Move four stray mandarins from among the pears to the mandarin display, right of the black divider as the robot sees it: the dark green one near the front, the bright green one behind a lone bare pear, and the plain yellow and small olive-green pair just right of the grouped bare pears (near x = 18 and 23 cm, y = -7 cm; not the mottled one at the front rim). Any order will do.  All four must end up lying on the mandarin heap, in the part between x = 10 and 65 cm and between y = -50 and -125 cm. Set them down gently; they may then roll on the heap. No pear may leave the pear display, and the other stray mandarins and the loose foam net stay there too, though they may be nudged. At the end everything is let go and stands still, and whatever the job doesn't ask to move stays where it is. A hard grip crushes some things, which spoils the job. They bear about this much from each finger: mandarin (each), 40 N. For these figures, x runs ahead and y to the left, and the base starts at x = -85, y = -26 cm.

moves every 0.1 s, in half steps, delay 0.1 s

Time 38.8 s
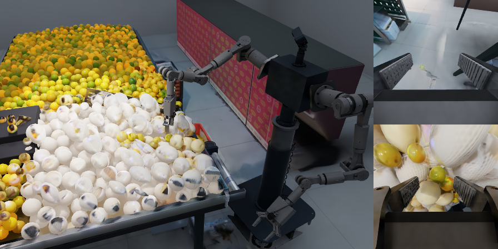C534 R473750606495600496529505595066e520694661 L584810475434566464451498587082e710753522 E463534

R498552500
R500542500
R500532500
R500528500
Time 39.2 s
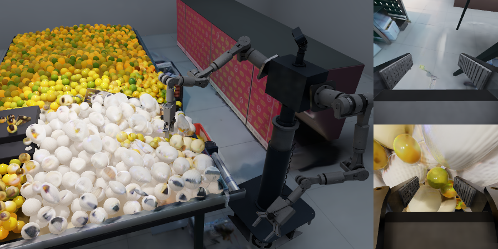C534 R473758606495600496530505595066e521698662 L584810475434566464451498587082e710753522 E463534

R500526500
R500522500500500500495
R500520500500500500495
R500512500500500500495
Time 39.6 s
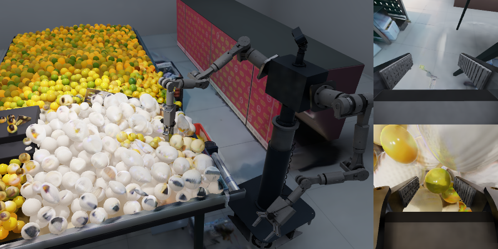C534 R472764605495600496530505595063e522700662 L584810475434566464451498587082e710753522 E463534

R500502500500500500495
R500500500500500500495
R500500502500500500495
R500500500500500500495
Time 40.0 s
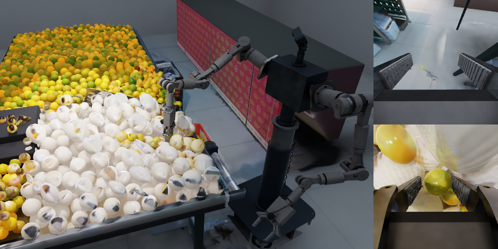C534 R472765606495600496530505595056e522701662 L584810475434566464451498587082e710753522 E463534

R500500500500500500495
R500498502500500500495
R500500500500500500495
R500500500500500500495
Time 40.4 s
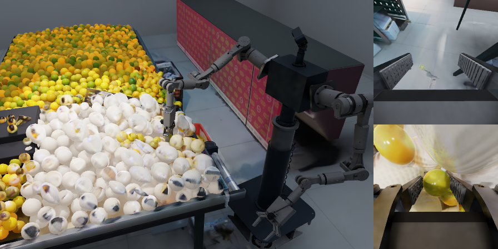C534 R472765606495600497530505595051e522701663 L584810475434566464451498587082e710753522 E463534

R500500500500500500495
R500500500500500500495
R500500500500500500495
R500500500500500500495
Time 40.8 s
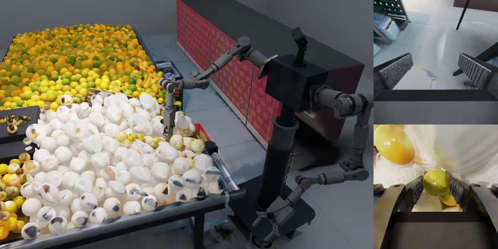C534 R472765606495600496530505595046e522701663 L583810475434566464451498587082e710753522 E463534

R500500500500500500495
R502476502500500500495
R502454502500500500495
R500432502500500500508
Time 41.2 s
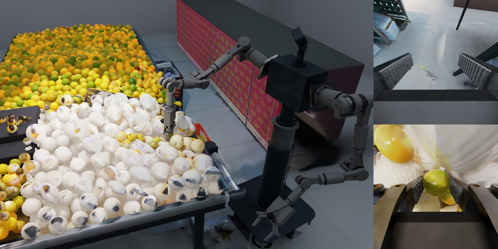C534 R473761607495600497530504595046e522699662 L583810475434566464451498587082e710753522 E463534

R502414502
R502394502
R503380504
R495384531501496504500
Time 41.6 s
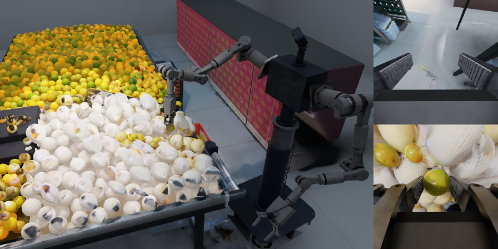C534 R474739608496600497530504595046e519690662 L583810475434566464451498587082e710753522 E463534

R486396557503490504500
R475434587505484505500
R470466610505480505500
R466488622505480505500
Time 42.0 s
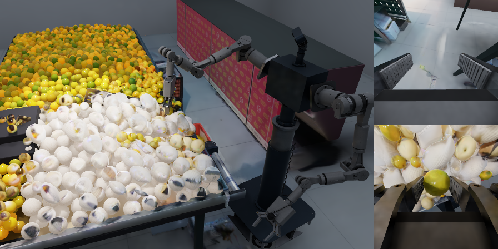C534 R470724624493600499517502598046e512686670 L584810475434566464451498587082e710753522 E463534

R464496625507480507500
R462496625507480507500
R464498623507480507500
R466498622507478507500
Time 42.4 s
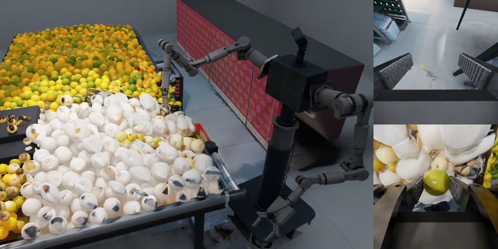C534 R463723650488599502500498600046e505691690 L584810475434566464451498587082e710753522 E463534

R466498624507478505500
R462500625507478507500
R462502623507478507500
R462504623507476507500
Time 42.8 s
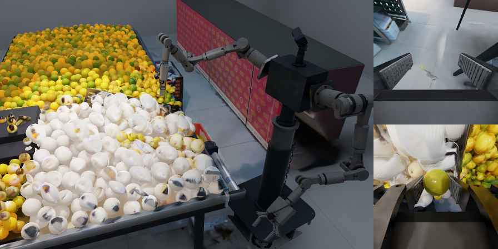C534 R457722673484599504483493598046e502693709 L584810475434566464451498587082e710753522 E463534

R460506623509474507500
R458510624509474507500
R458514624509474507500
R456518622509472507500
